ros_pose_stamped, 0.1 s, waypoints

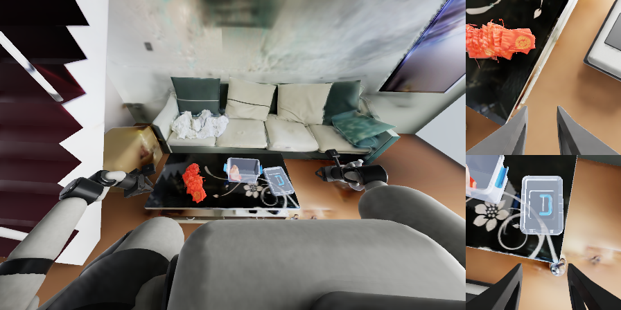R 468 -400 456, 60 11 -79, 17 -99 0, 40. L 371 426 483, 27 -32 -91, -89 -45 -10, 26. Base. Camera 64 58 1002, 70 0 -71, -1 -100 0
right_pose: {position: {x: 0.4675, y: -0.4003, z: 0.4563}, orientation: {x: -0.943, y: -0.081, z: -0.322, w: 0.029}}
right_gripper: {position: 0.0403}
left_pose: {position: {x: 0.3707, y: 0.4262, z: 0.4827}, orientation: {x: 0.828, y: -0.519, z: 0.204, w: 0.065}}
left_gripper: {position: 0.0261}
base: {forward: 0.0000, left: 0.0000, turn_left: 0.000}

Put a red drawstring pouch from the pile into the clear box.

right_pose: {position: {x: 0.4675, y: -0.4001, z: 0.4563}, orientation: {x: -0.943, y: -0.080, z: -0.323, w: 0.027}}
right_gripper: {position: 0.0404}
left_pose: {position: {x: 0.3704, y: 0.4255, z: 0.4830}, orientation: {x: 0.827, y: -0.519, z: 0.206, w: 0.064}}
left_gripper: {position: 0.0263}
base: {forward: 0.0293, left: -0.0037, turn_left: -0.001}
